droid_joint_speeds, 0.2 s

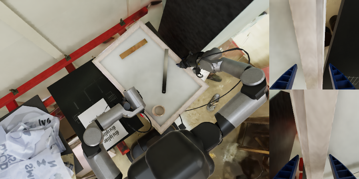R joints -74 -103 106 -96 69 -24 -100, 372 -486 21, 35 5 -94, -14 99 0, 53. L joints -93 23 -83 -89 -107 -78 -7, 370 -48 30, 21 3 -98, -14 99 0, 55. Camera 251 -8 1088, 13 -9 -99, -58 -82 0

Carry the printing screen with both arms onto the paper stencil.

[0.01, 0.02, 0.01, 0.01, 0.00, 0.03, 0.00, 0.49, -0.31, -0.02, -0.46, 0.06, 0.30, 0.44, -0.10, 0.47]
